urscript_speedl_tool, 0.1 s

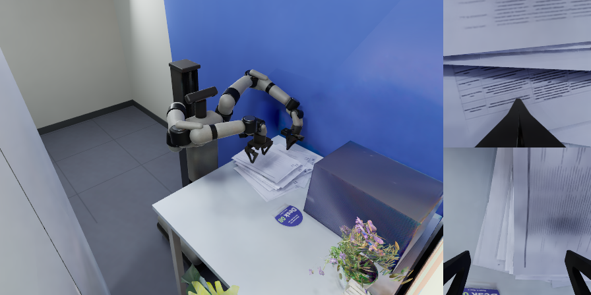R 174 800 1091, 0 100 -1, 68 1 73, 89. L 364 880 1280, -32 90 -29, -67 0 74, 0. Base. Camera 933, 0 56 83, 100 0 0

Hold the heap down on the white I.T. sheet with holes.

speedl(in_tool([0.000, 0.000, 0.000, 0.00, 0.00, 0.00]), a=5) # right
rq_move(2) # right
speedl(in_tool([-0.015, 0.001, 0.019, 0.00, 0.00, 0.00]), a=5) # left
rq_move(255) # left
set_base([0.000, 0.000, 0.00])
